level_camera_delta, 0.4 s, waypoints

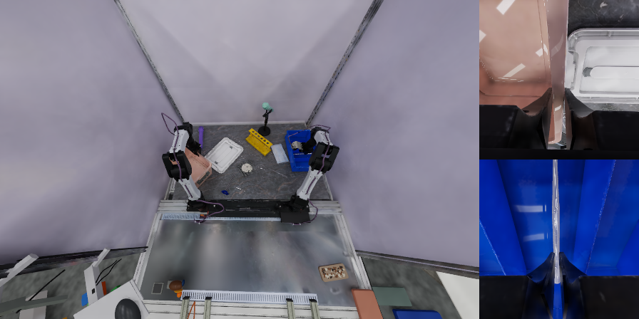R 475 910 556, -19 98 5, -1 -5 100, 6. L -331 820 510, -7 100 5, 64 1 77, 14. Camera 955, -3 87 49, 100 4 0

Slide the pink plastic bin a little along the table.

R495521490495501503494 L500500500500500500486
